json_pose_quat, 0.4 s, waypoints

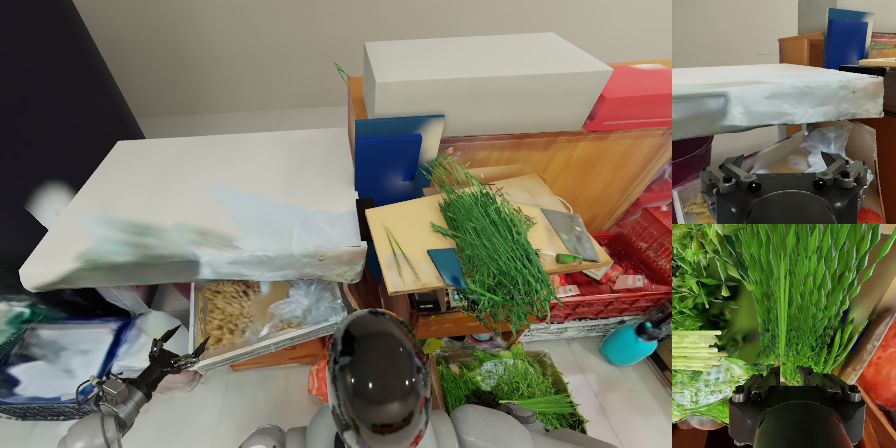R 208 -401 273, 56 10 -82, -11 99 5, 24. L 307 446 695, 88 -40 -25, -41 -91 1, 97. Camera -117 50 1527, 69 -2 -72, -6 -100 -3
{"right": {"position": [0.208, -0.401, 0.273], "rotation": [0.297, -0.044, 0.953, 0.039], "gripper": 0.024}, "left": {"position": [0.307, 0.446, 0.695], "rotation": [0.130, 0.775, -0.164, 0.597], "gripper": 0.097}}

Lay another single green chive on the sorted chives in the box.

{"right": {"position": [0.192, -0.351, 0.427], "rotation": [0.206, -0.059, 0.957, 0.196]}}
